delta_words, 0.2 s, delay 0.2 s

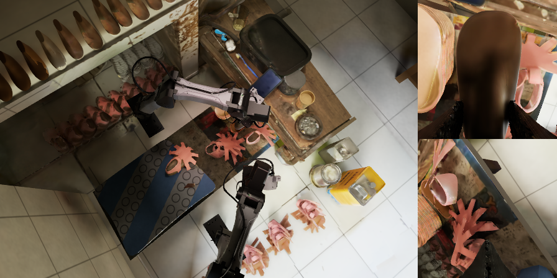R 168 1150 138, 12 88 46, -3 47 -88, 0. L 148 1147 362, 19 97 17, 78 -4 -62, 43. Camera 1311, 0 97 23, 100 0 0

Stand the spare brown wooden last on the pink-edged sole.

R right 0 tipaway 0 L right 1 down 20 away 11 tipaway 2 ccw 2 tipleft 2 close 43
